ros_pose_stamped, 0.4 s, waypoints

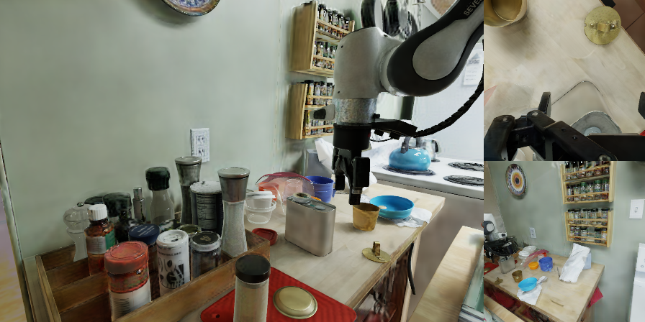R 304 230 127, -1 -2 -100, -72 70 0, 87. Camera 56 772 321, 73 -65 -20, -67 -75 1
pose: {position: {x: 0.3036, y: 0.2298, z: 0.1267}, orientation: {x: 0.388, y: -0.922, z: 0.006, w: 0.010}}
gripper: {position: 0.0875}

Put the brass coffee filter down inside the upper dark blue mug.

pose: {position: {x: 0.3092, y: 0.0808, z: 0.0890}, orientation: {x: 0.380, y: -0.925, z: 0.000, w: -0.002}}
gripper: {position: 0.0876}
